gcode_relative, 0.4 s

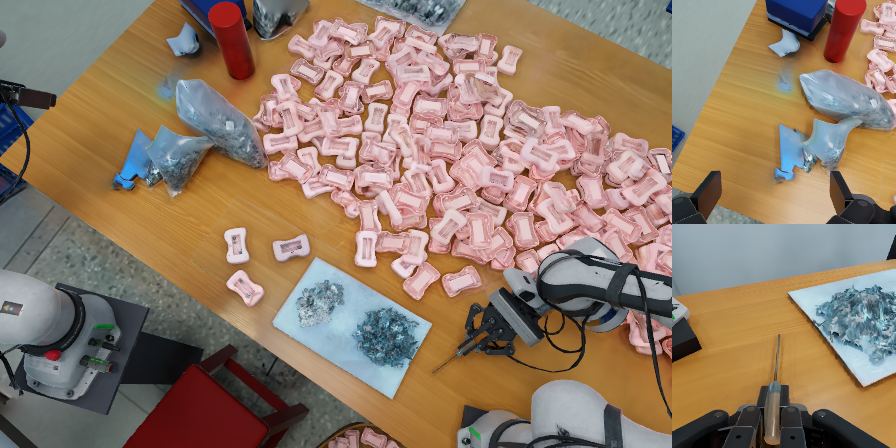R 178 -366 19, -65 51 -57, 62 78 0, 13. L 347 526 394, 47 1 -88, 0 -100 -2, 90. Camera 25 -111 1095, 31 9 -95, 26 -96 0

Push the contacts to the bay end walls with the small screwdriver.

T1 G91 G1 X-0.5 Y-1.0 Z-1.5 A-0.4 B0.1 C0.0 S4.0
